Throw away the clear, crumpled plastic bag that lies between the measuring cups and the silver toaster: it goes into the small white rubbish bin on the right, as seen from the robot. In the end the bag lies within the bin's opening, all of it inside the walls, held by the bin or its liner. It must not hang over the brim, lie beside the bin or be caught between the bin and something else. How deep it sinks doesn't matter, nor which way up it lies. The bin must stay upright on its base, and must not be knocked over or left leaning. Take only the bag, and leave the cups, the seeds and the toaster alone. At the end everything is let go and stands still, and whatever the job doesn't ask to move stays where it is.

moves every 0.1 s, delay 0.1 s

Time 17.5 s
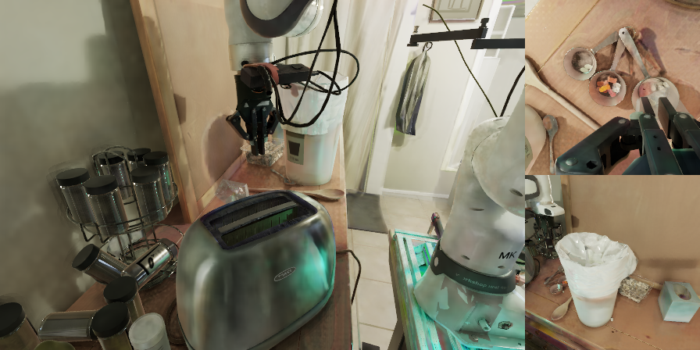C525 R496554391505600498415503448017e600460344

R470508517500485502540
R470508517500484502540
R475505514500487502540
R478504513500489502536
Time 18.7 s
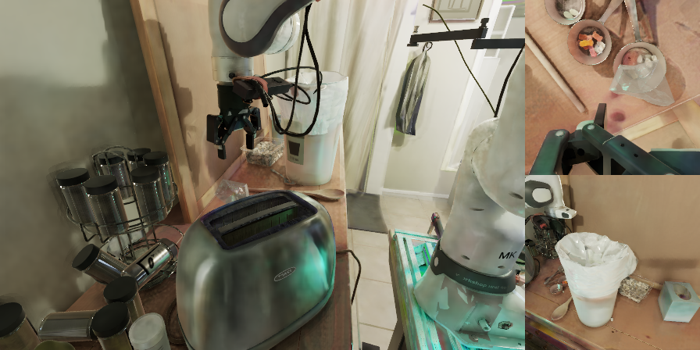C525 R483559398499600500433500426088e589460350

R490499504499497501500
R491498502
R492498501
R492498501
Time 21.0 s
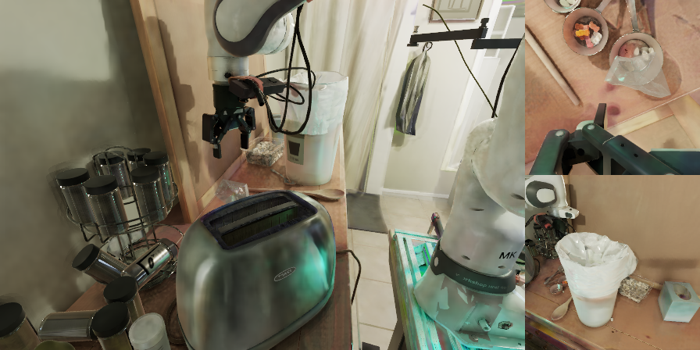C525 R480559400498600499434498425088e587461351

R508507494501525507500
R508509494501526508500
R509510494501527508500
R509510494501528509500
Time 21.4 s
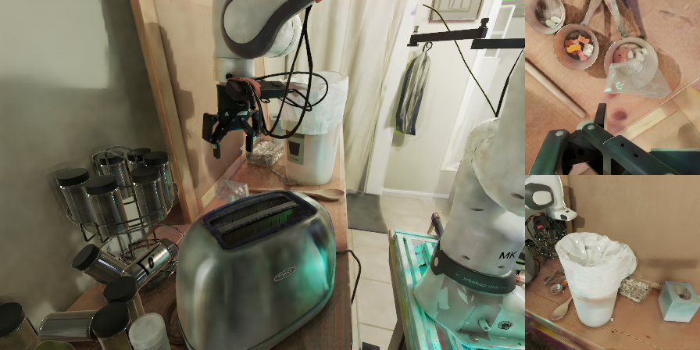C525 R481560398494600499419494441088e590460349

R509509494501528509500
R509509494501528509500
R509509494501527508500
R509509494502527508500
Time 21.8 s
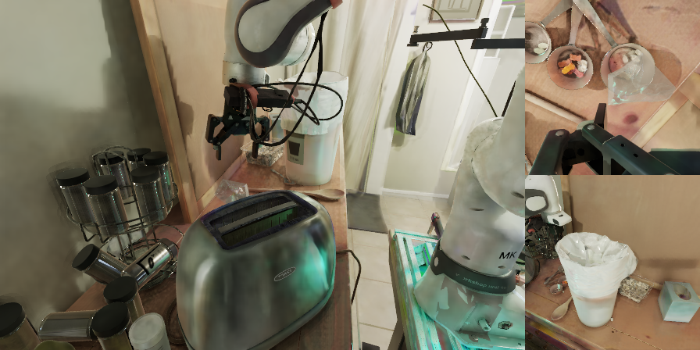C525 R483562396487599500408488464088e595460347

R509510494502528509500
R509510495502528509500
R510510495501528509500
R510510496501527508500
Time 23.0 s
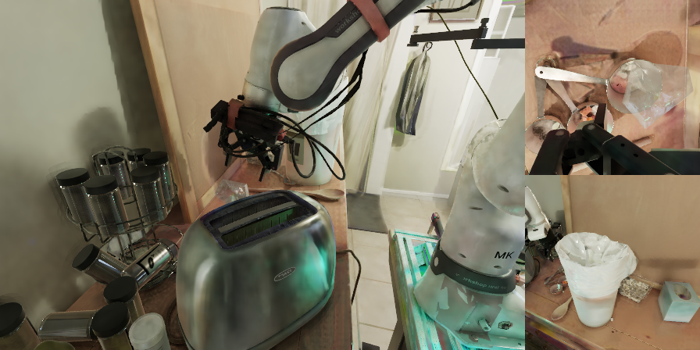C525 R488569392474596514412471538088e602460339

R503508504503519506500
R502508505503520507500
R501507505503517506500
R502506503503511504500
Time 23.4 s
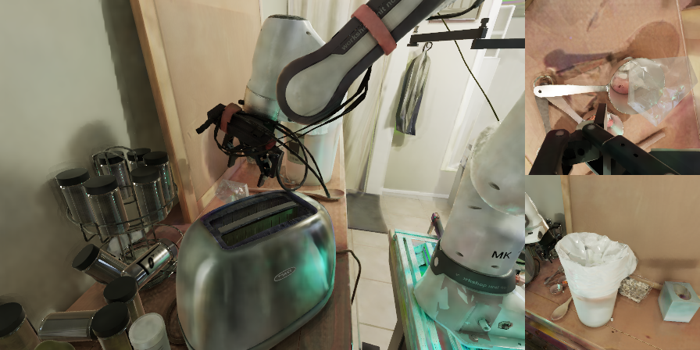C525 R488571392473594519422467554088e602460337

R502504503502506503500
R501502503502504503500
R501502503502503502500
R501502502503502502500
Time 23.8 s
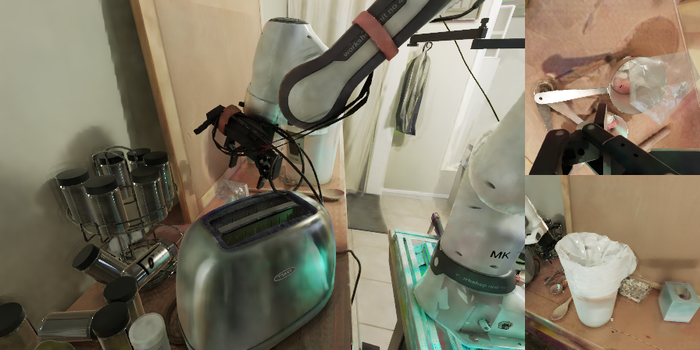C525 R488572392473594521426466558088e601460336

R501502501502501502500
R501501500
R502500500
hold
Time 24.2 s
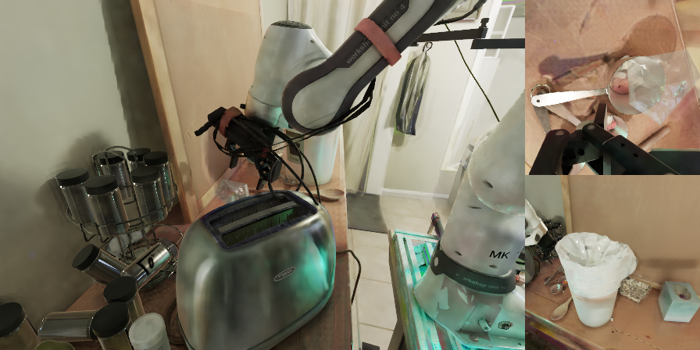C525 R488573392472593523428464559088e601460335

hold
hold
hold
hold
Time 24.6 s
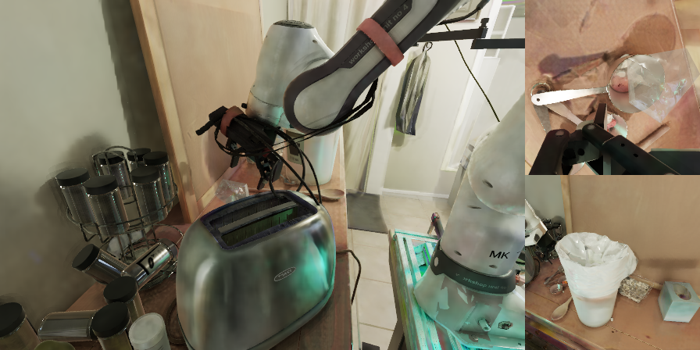C525 R488572392472593523428463559088e601460335

hold
hold
R498504501500500499460
R497506501500500499460
R496509502500500499461
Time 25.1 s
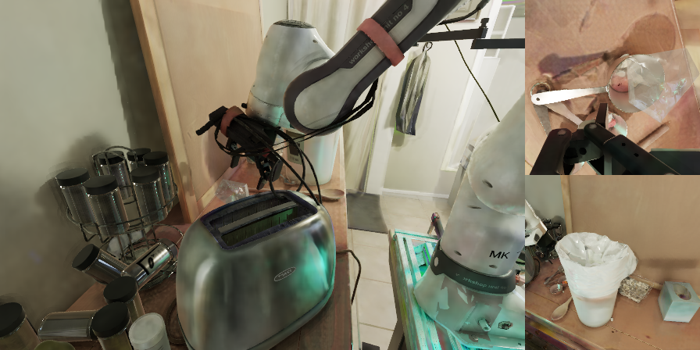C525 R489572393472593523428463558080e601460335

R495512502499500499472
R494513502499500499482
R493514503499500500492
R493511502
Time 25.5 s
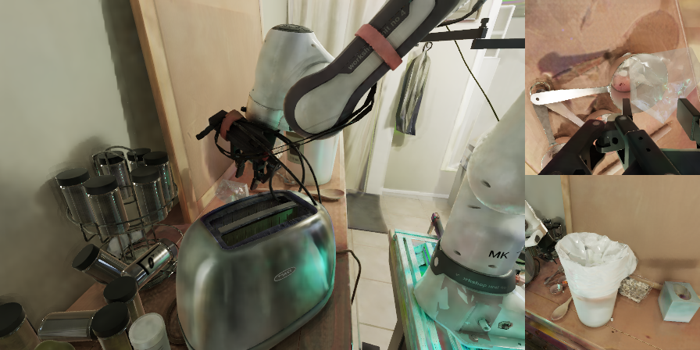C525 R489574393473593524427464558047e600460336

R493511502
R493511502
R493512502
R492513502
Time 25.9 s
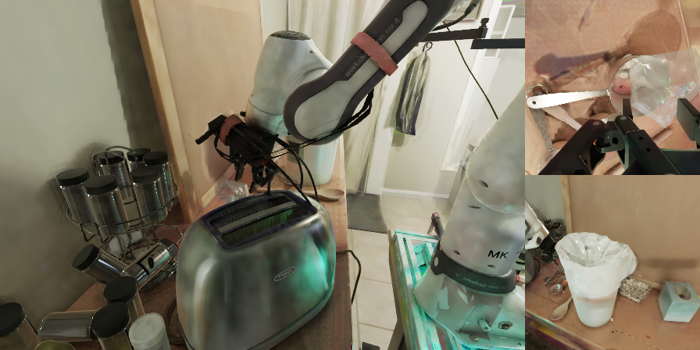C525 R488577393473593524427464558046e598460337

R492513503498501499500
R492513503
R491512503
R489511503
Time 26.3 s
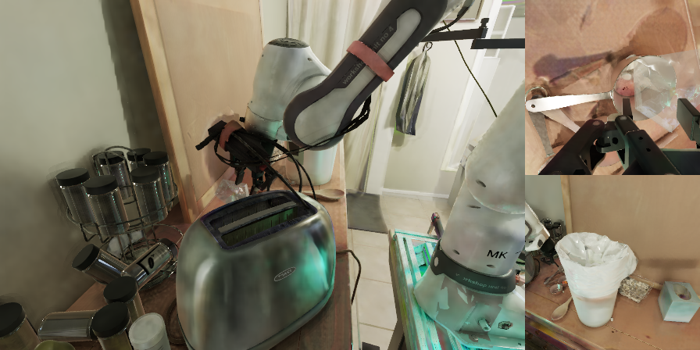C525 R488580394473593524427464559046e595460339

R488511503
R488511503
R488511504
R488511504
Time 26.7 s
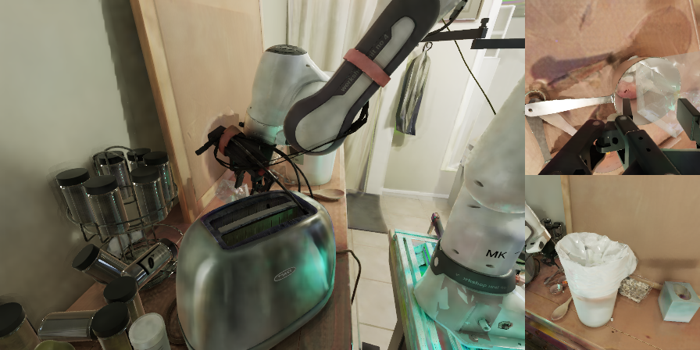C525 R487582394474593524427464559046e593460341

R487512504
R488510504
R488510503
R488510504
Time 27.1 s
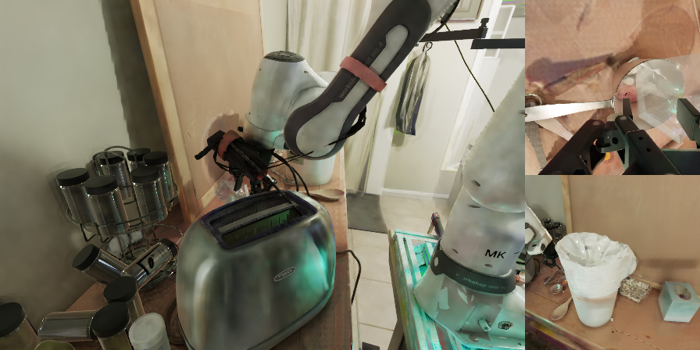C525 R487585395474593524427465559046e591460343

R488511504
R487512504
R488511503
R488513502
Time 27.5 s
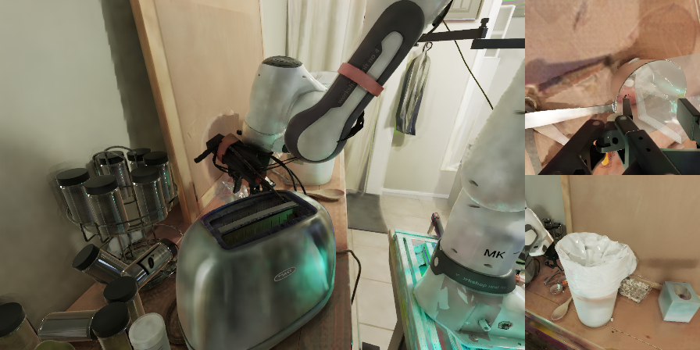C525 R486587396473593524428464559046e589460345

R489514502
R490515500
R491514499
R500500500500500500500
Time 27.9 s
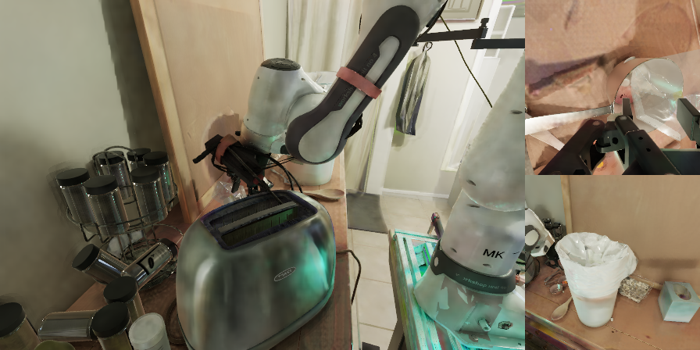C525 R485587397473593525428463559046e588461347

R500500500
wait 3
R504490497
R507480494
R510471491498500497500
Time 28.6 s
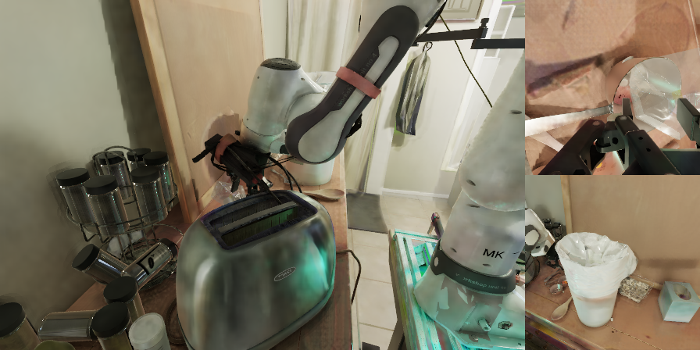C525 R484587397472593525429462559046e588460346

R513465489496499494500
R512463491492499489540
R507463494488498485540
R496470500485498484539
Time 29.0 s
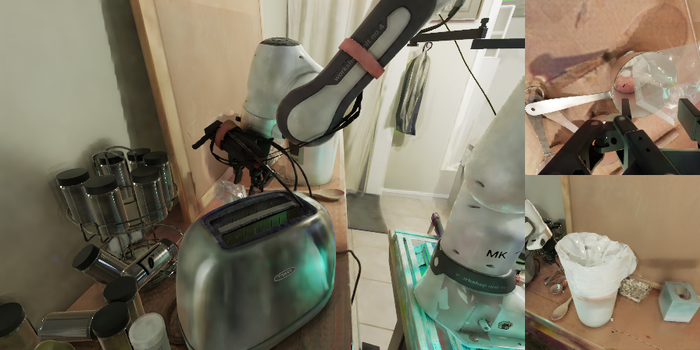C525 R488578395478595522427469561053e594460341

R487479504484498485529
R482489506485498487520
R482498504488497490510
R482504503488497491500
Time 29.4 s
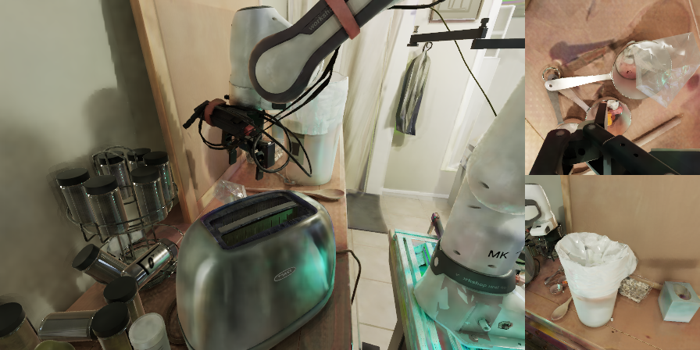C525 R488570397491599513425485564087e594460342

R484505502489498492500
R485503502489498492500
R484501503489498493500
R484501503489498493500
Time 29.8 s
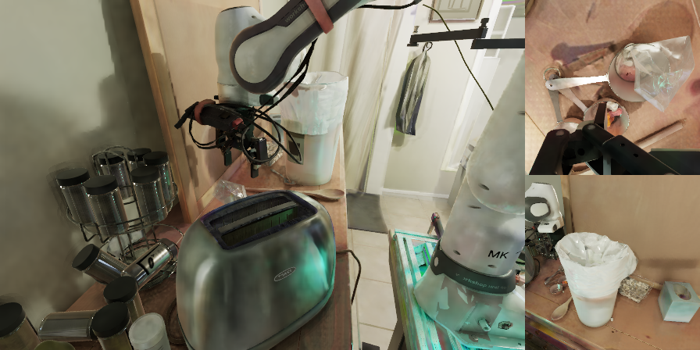C525 R485571398498600506424494565088e588461348

R485501503490498493500
R488501502492498495500
R490502500493498496500
R493502499494498498500
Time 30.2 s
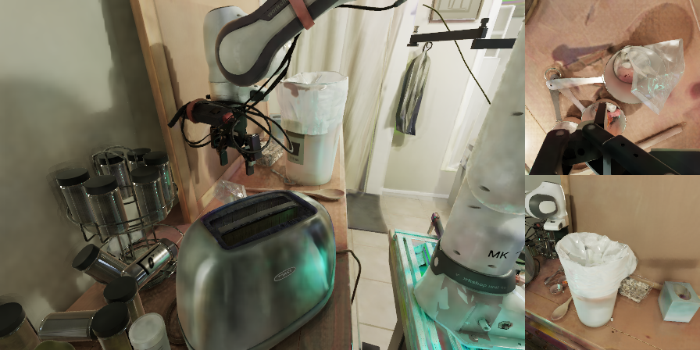C525 R483571399502600501424501565088e583462352

R495501498495498498500
R496500498495498498500
R497500498495498498500
R496500499496498499500
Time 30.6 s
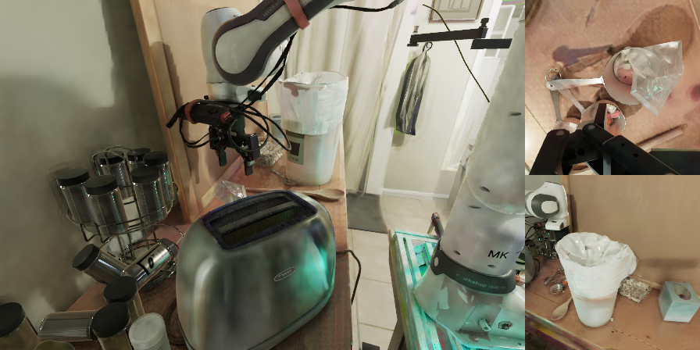C525 R482571399504600500424503565088e582462353

R496501499497498499500
R497501498
R499501498
hold
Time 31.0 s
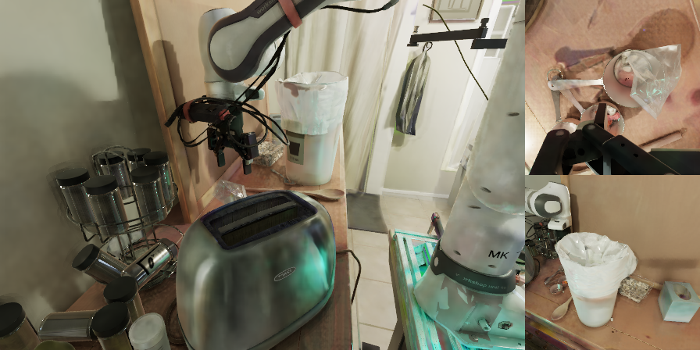C525 R481571399505600496423506563088e580463355

hold
hold
R502499500
hold
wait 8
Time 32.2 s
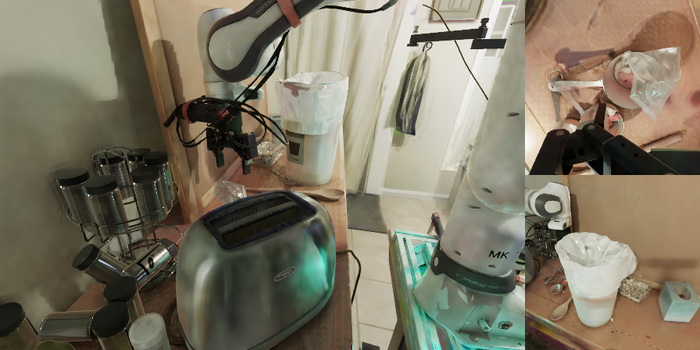C525 R481571399505600496422506563088e580463355

hold
hold
hold
hold
hold
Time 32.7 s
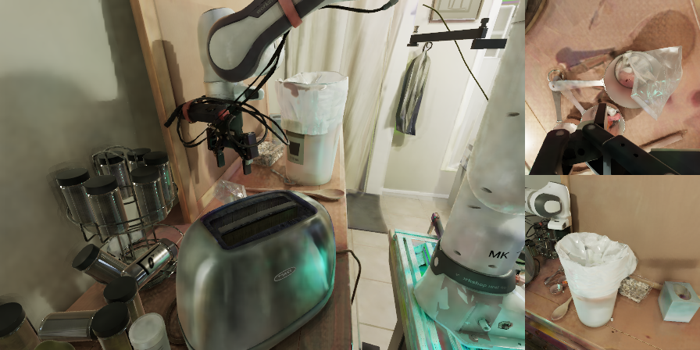C525 R481571399505600496422506563088e580463355

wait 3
R499510500501501501500
R499521499
R499531499502501503500
R497536499502501503500
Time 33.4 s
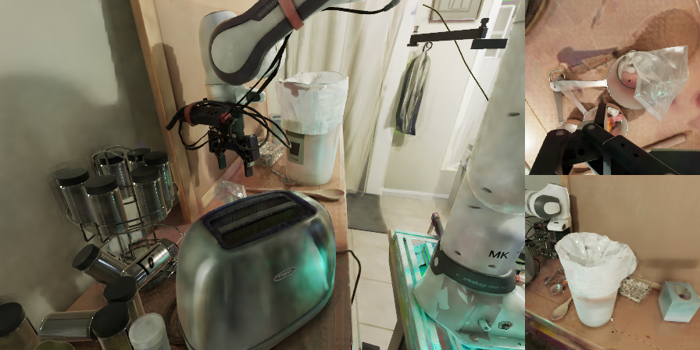C525 R482573399505600496422506563088e580463355

R496531500502501503500
R494528500502501502500
R493525501503501502500
R492522502503501502500
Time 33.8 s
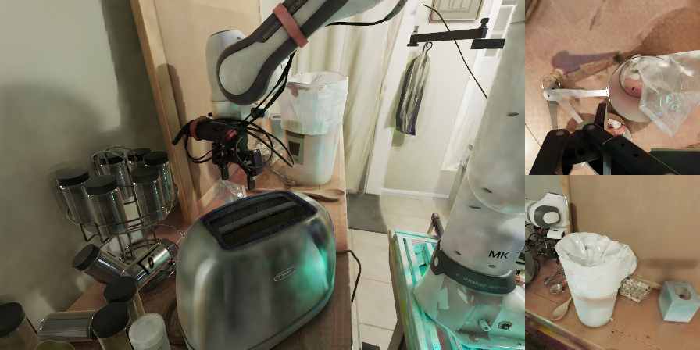C525 R483581398503600497422505563088e580463356

R492520502503501502500
R493518503503502502500
R493515503503502501500
R494512502502501501460
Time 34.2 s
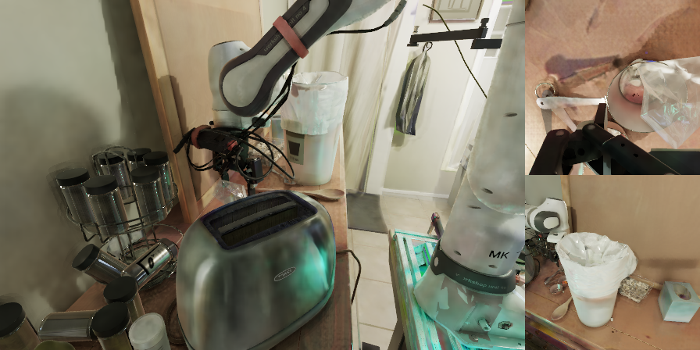C525 R483586397502600498422503563088e578463356

R495509501502501501460
R495507501502501501460
R496506500502501501460
R497506500502501501460
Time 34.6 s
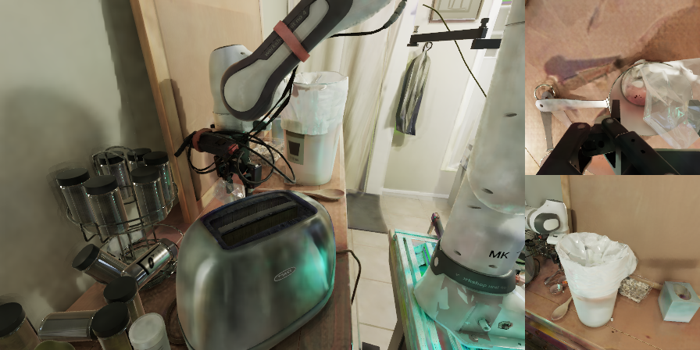C525 R484587397502600498423503563059e578464357

R497505499502501501460
R497504500502501501460
R496503500502501501466
R496503500502501501471
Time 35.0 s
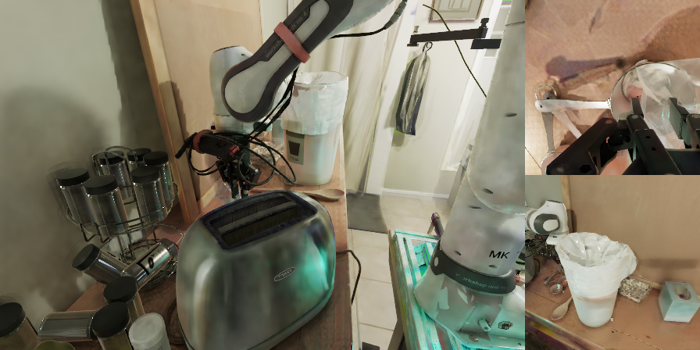C525 R484588396502600498422504563030e578464357

R496503500502501501470
R496503501502501501470
R496503501
R497503501
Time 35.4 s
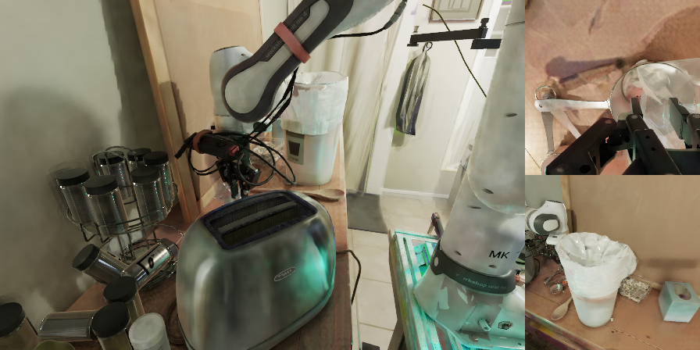C525 R484588396502600498423503563031e578464357

R498503501
R499503501
R499503501
R500503501
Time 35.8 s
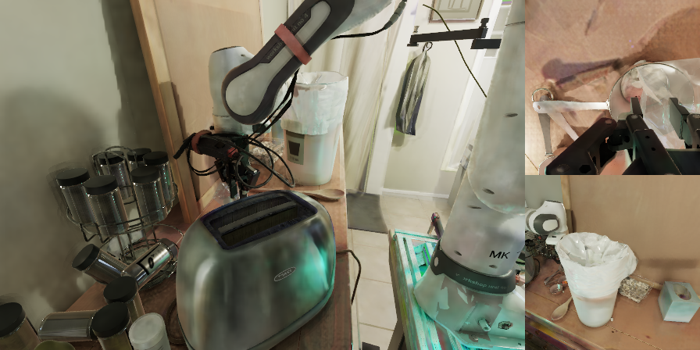C525 R483588396502600499423502564031e578464356

R500503501
R501500500
R501498500
R502495499
R502493499
R502493499
R502493499
R502493499
R502494499
R502494499
R502496499
R503497498
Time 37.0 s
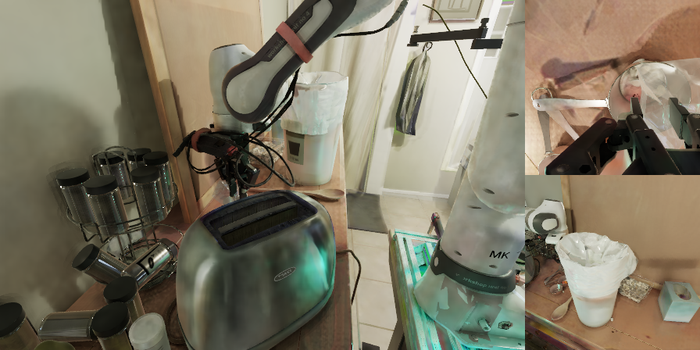C525 R483586397501600500423500564031e579463356

R502499498
R501500498
hold
hold
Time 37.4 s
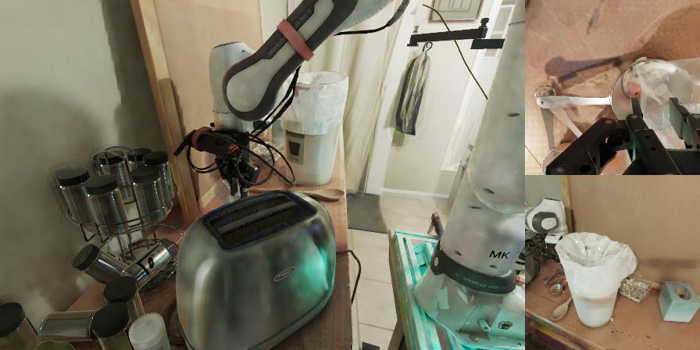C525 R484586396502600500423501564031e579463355

hold
hold
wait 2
R500484500
R501468499
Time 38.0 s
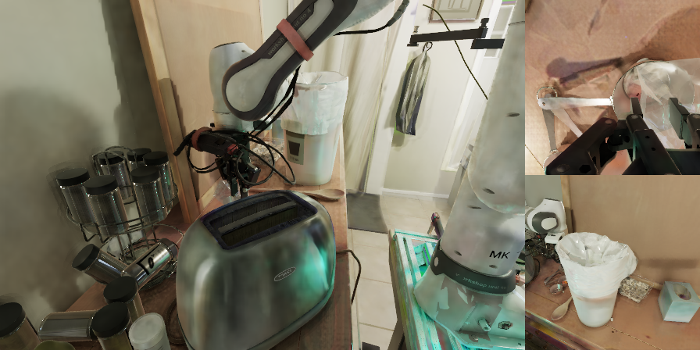C525 R484586396502600499423502564031e580463355

R503446499
R503429500
R505427502
R507431505501498501490
